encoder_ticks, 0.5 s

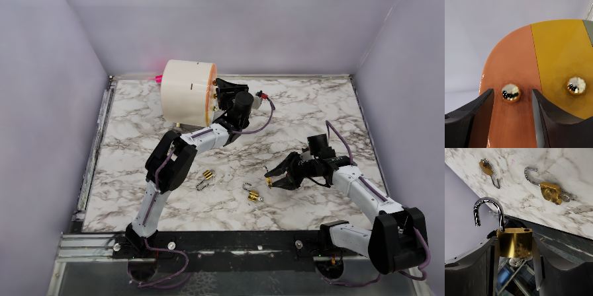R joints 12 68 37 -32 -38 64, 202 -128 111, 22 68 -70, -59 -48 -65, 37. L joints -41 127 93 25 -51 85, 529 46 210, 98 17 -10, -10 3 -99, 43. Camera -154 49 962, 49 -1 -87, -1 -100 0
2184,2820,2467,1688,1618,2772,37,1577,3494,3104,2337,1467,3018,43

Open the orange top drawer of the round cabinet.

2184,2820,2468,1688,1619,2772,0,1587,3499,3119,2330,1482,3020,0
